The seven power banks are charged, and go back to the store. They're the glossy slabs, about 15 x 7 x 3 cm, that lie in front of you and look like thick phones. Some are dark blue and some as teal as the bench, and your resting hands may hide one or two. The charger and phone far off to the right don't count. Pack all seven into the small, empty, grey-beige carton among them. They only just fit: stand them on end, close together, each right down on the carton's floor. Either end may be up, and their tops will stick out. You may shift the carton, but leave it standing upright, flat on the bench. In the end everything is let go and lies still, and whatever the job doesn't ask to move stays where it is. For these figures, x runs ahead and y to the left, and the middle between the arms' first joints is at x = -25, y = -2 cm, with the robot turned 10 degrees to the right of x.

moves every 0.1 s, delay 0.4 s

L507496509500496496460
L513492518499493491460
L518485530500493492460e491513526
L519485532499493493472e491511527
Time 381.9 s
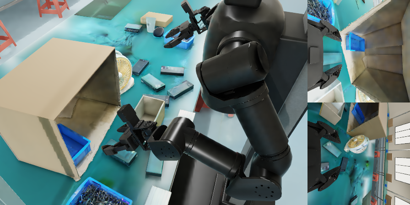C544 R511657526419558510512499599093e616648469 L454689394427556540550503587092e576643333

L523490532498494492485
L524489530499496493493
L528491527499498494500
L525494520498499494500
L518496514499500496500
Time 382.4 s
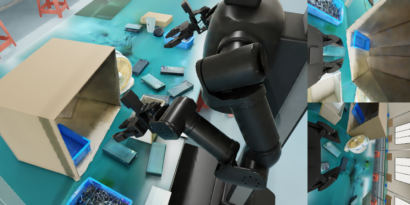C544 R511657526419558510512499599092e616648469 L463687403432568527538501592045e573647343

L512499507498500497500
L516501508498500495500
L513501508499500496500
L508502505499500497500
L508501505499500497500e493502499
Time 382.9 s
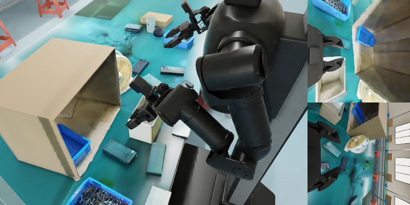C544 R511657526419558510512499599092e616648469 L475684412438575523535500594041e570650351

L507501504
L506502503499500498500
L508502503499501497500
L506501504
L504501502500499499500
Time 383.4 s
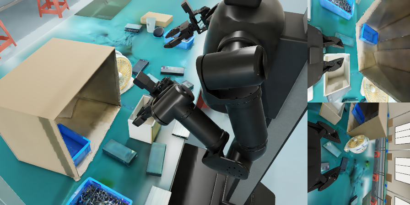C544 R511657526419558510512499599092e616648469 L481684415443580521535500594041e567651352

L503501502e494501495
L502501502e493501495
hold
hold
hold
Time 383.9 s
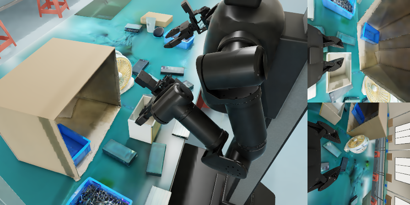C544 R511657526419558510512499599092e616648469 L484684417445581520534500594041e567651353

hold
L501512499
L502524498
L505528496
L505525498e486497471
L503517499e483498476
L502511499
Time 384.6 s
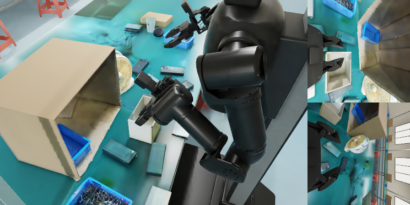C544 R511657526419558510512499599092e616648469 L483687417445581520534499594041e565651348

L501504501499501500460
L500501500499501500460
L500500500500500500470
L500500500500500500490
L500500499500500500495
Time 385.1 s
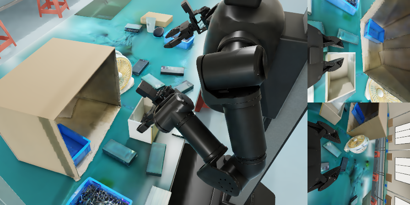C544 R511657526419558510512499599092e616648469 L485696416446582520534500594041e561649337

L500500499500500500494
L500500500500500500494
L500497500
L500493500
L496494502500503500494e484501493
L491496504501506500494e475501489
L484499506500512501494
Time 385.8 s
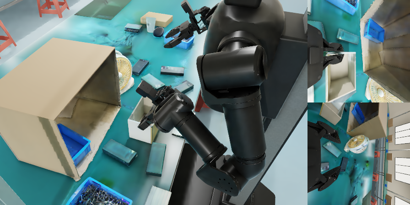C544 R511657526419558510512499599092e616648469 L485696416446582520535500594006e560649337

L481499509500517501494
L476498509499517502494
L476498509499517501494
L478498511500517501494e449490487
L477497511500516502494e448485485
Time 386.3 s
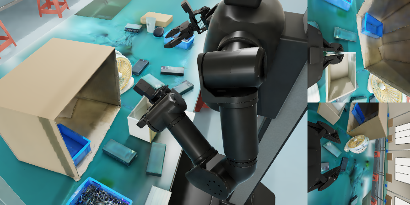C544 R511657526419558510512499599092e616648469 L483695419451582528548499588006e551649334

L481499512499517501494
L483499514499518501494
L483498513500517501494
L486498511500514501494e462479494
L488499508499510501494e470481496
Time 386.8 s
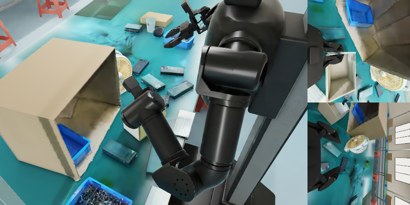C544 R511657526419558510512499599092e616648469 L474695425462582542573499568006e528645329

L491500507499509501494
L493499508500508501494
L494499507500507501494
L495500506500506501494
L495500505500504501494
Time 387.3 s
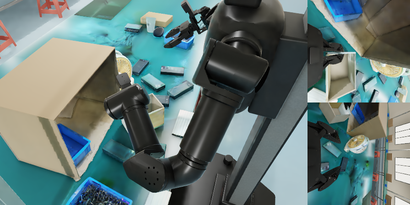C544 R511657526419558510512499599092e616648469 L468695431474582550588499547006e510637327

L497502503
L498504502e496495498
L499503501e496496498
hold
hold
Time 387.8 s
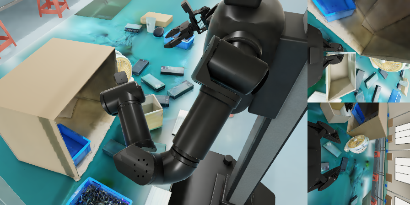C544 R511657526419558510512499599092e616648469 L466695434478582553593500538006e504633328

hold
R514503504500504502486 L499500500500500500524
R528507507500508504486 L500500500500501500524
R524508506499507502488 L500500500500501500520
R526512506499508500495 L500495498500500500508
R528513506500510501500e551468486 L501490497
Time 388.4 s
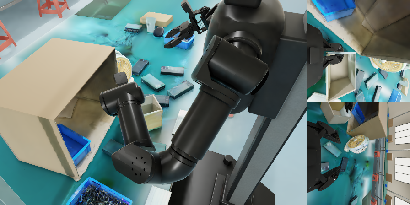C544 R512657526419557511512499599091e617648468 L466696434478582553593500538008e503632327

R537520508500512499500e556459484 L501488497
R537523506499511494500 L503481494
R536527504496510489500 L504473491
R524517503497508492500 L501475492
R520518500497505491500e512491512 L500485494505502502500e500485479
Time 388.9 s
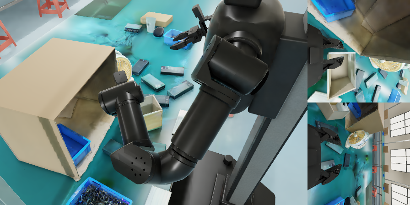C544 R523661529418552523528500596078e631640456 L466694434479582553593500537029e502631327

R522526496495503487500e512493522 L501493495508503503500e506480468
R517519498496501489500 L503500492505503503500
R509517493496497490500 L506499491508504503500
R507523489495493487500e503498540 L505496490514506504500
R502524484495489487500e501496549 L506499483514506505500
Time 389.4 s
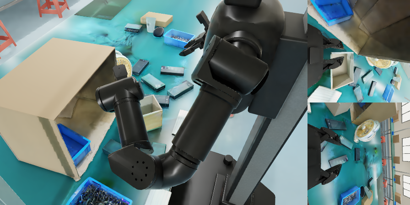C544 R538673530432567530542501591078e640632456 L466683431478579558593500536029e503626321

R499521485496487487500 L506500481514506504500
R495519482497486488500 L506500480514506503500
R491516482498486489500 L503501477514505503500
R492516480498485488500 L505500472514506503500
R490514482499485489500e479490554 L506500467514506503500
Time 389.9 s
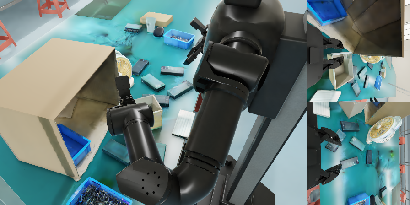C544 R544685524447583517532500595078e642631473 L467679428478560577596500528029e510615304

R490513483500485490500 L506503463514506502500
R492513485500484489500 L507507461514507502500
R492513485501484489500e462479556 L504509475507504501500
R491513485502484489500 L501509491
R491512484502484489500 L502500500
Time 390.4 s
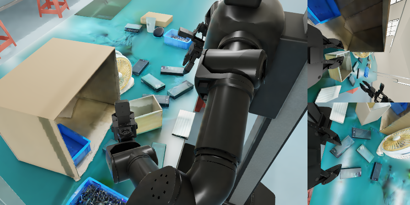C544 R540694514463593502507500600078e633629498 L469675417485533593599500516029e516606296

R490511483502484489500e446484535
R490510485503485489500e443483530
R489510487504485490500
R488509487505484490500
R489508487505485491500
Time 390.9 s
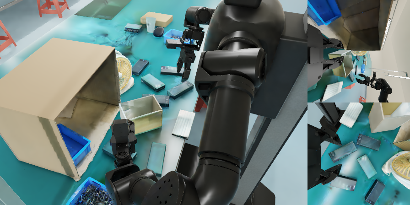C544 R536699505480598496481500598078e616621521 L470677409488524596599500512029e520609295

R492504494504491495500
R494504496504492495500
R495505494504491493500e460489500
R493505493504491494500
R494502499504494497500
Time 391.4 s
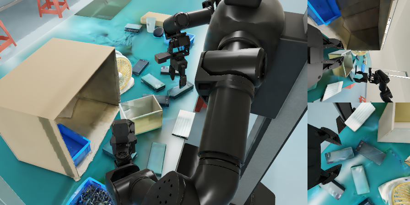C544 R531705497500600500454501589078e585615531 L470677409489524596599500512029e520609295

R497502498503496497500
R497503498503496496500e478493496
R497504498503495496500e476492495
R496503499503496497500
R497503498503496496500
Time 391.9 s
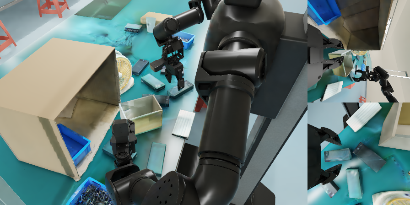C544 R529707494508599505444500583078e571612530 L470677409489524596599500511029e520609295

R497503497503496496500
R497501499502498498500
Re492490501
Re495491502
R500500502
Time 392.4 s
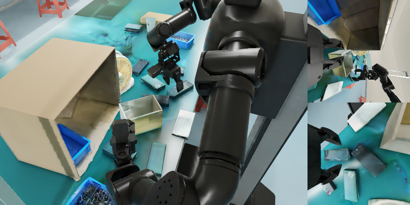C544 R528708493515598512438500578078e560610527 L470677409489524596599500511029e520609295

hold
hold
hold
hold
R499507500
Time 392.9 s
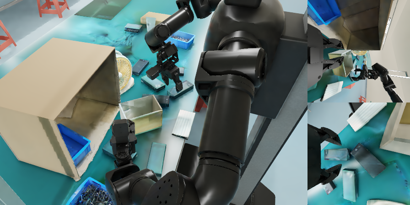C544 R527709493516598513437500578078e556608526 L470677409489524596599500511029e520609295

R498514499
R500518497
R501518497e492496498
R502515498e490492499
R500511503
R499508501
R500506499
R501505498e492491500
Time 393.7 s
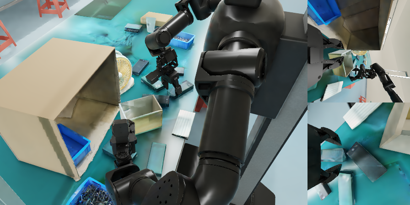C544 R527716492516598512437501578078e555609525 L470677409489524596599500511029e520609295

R501503498e490488500
R500500502501500500464
R500500501500500500464
R499500500500500500471
R499500500500500500481
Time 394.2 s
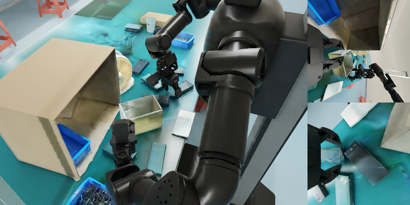C544 R527719492516598512437500578078e553607525 L470677409489524596599500511029e520609295

R499500500500500500481
R499500500500500500481
R499494500497500505490
R498487499493500509490
R497479498490500512490
R496476496488500514490
R493474494487500516490
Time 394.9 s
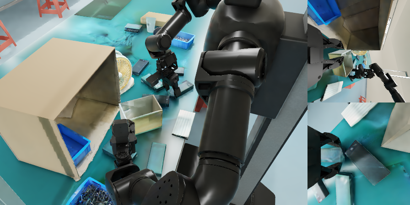C544 R527719492515598512437500578062e554605526 L470677409489524596599500511029e520609295

R489473493487501516490
R488474492488502516490
R488476493488503515490
R488477492488503515490
R488478491488503515490
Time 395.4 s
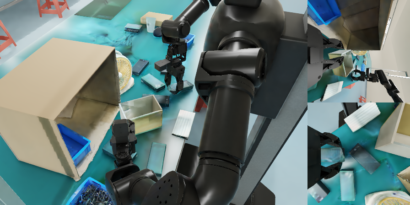C544 R526710492493600494438500578062e575596537 L470677409489524596599500511029e520609295

R490480491488503515490
R491480492488504516490
R494482493489504515490
R496484493489503515490
R496485493489503515490
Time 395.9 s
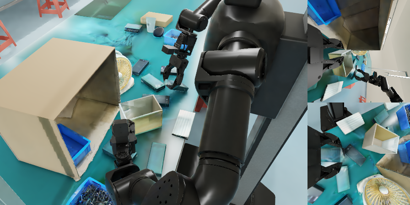C544 R519699489465590475442500581062e599589539 L470677409489524596599500511029e520609295

R496486494489504515490
R497479494489504515490
R497471494490504515490
R489459488492504513490
R482450480494503511490
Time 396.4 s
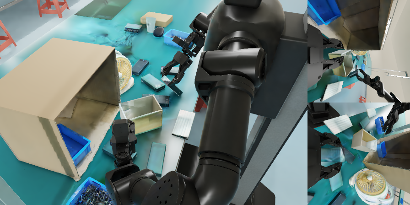C544 R516691487442573464447499584061e612585537 L470677409489524596599500511029e520609295

R473444470494501512490
R466443466494501512490
R466446465494501511490
R468447462494500511490
R471456465495500511490
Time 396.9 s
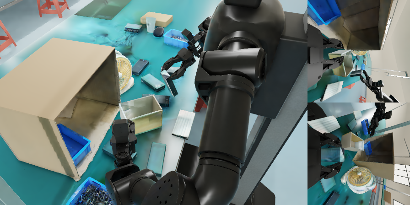C544 R512676481424552460453500588061e616583535 L470677409489524596599500511029e520609295

R474465469496501510490
R476469471496501508490
R484474478496499506490
R482480477497499507490
R475487474497501508490
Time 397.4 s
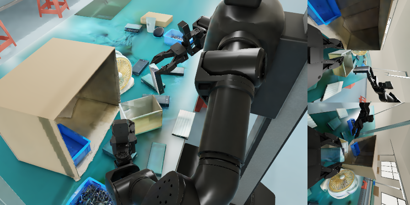C544 R498657467416537460457500590061e610587537 L470677409489524596599500511029e520609295

R473486466496501508490e468533496
R482486476496500506490e484524495
R481487480497501505490
R475489477498502505490
R473485470497500505490
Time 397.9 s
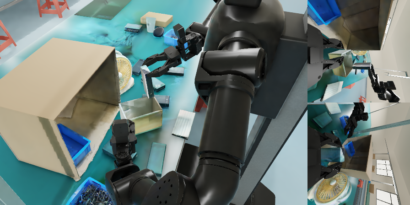C544 R488653456413529461459499591061e597595538 L470677409489524596599500511029e520609295

R481485478497500504490
R482486485498501504490
R482486486499500504490
R483485485499499503490
R485484489498500503490
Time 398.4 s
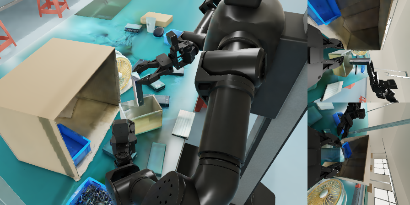C544 R478653445411525462461500592061e585607535 L470677409489524596599500511029e520609295

R486484491498501504490e492509494
R489485491499500504490e494508495
R491486492499500503490
R491486494498500503490
R491485494498500503490
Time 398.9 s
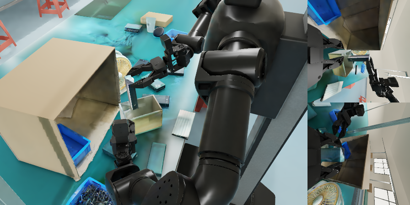C544 R472653440410524463462500593061e577611532 L470677409489524596599500511029e520609295

R492485494498500504490
R492484493498500504490
R493485495498500503490
R494485496498500503490
R495485497499500503490
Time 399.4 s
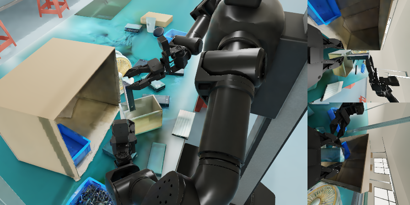C544 R469653437410524464463500593061e575613530 L470677409489524596599500511029e520609295

R495485498499500503490
R496484497498499504490
R496483497498499504490
R497488498
R499495499
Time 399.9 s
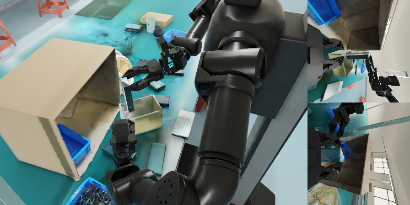C544 R468654437410525464463500593061e573614530 L470677409489524596599500511029e520609295

R500497499
R500498499
R500498499
hold
hold
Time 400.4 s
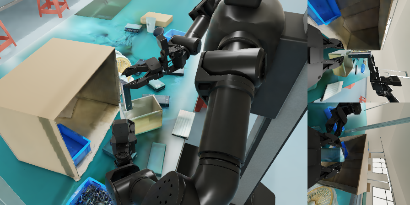C544 R467650436409521463462500593061e573614530 L470677409489524596599500511029e520609295

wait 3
R503501501499499502490
R505503502498497504490
R504519504
R502533506
R502539503
R502540501
R502535502
R501535503500501499490e506518488
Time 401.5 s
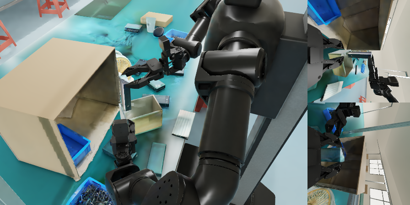C544 R468651436410516460460500592061e575616529 L470677409489524596599500511029e520609295

R500533502e507520486
R500533503500501500490
R500528504
R500521503
R500518502
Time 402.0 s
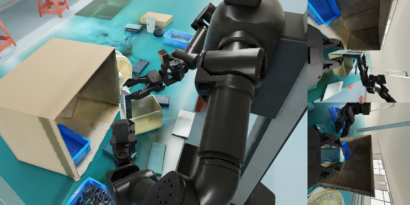C544 R468667437410515460460500592061e576623525 L470677409489524596599500511029e520609295

R500515501
R501511501
R500508501
R500508501
R500509501
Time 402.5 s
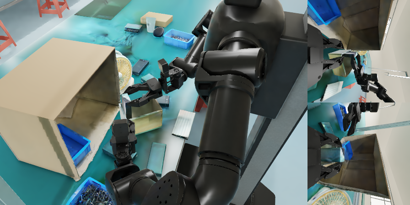C544 R467677438409515461460499592061e576628520 L470677409489524596599500511029e520609295

R500508501
R499507501
R499507501
R500506501
R501506501
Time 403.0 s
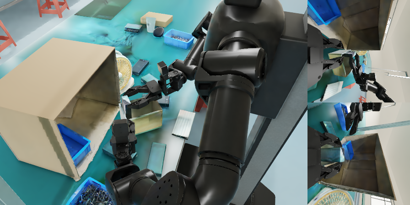C544 R467680438409515461460499592061e576630519 L470677409489524596599500511029e520609295

R501504501
R501503500
R501502500
R501502500
R501502501
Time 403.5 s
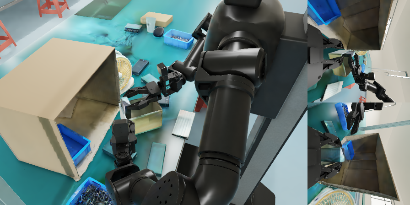C544 R466682438409515461460499592061e576630518 L470677409489524596599500511029e520609295

R501502501
R500502501
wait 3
R501501500500500500514
R501501500500500500511
R501503500500499500509
R503510502
R502509503
R502506500
R501504501
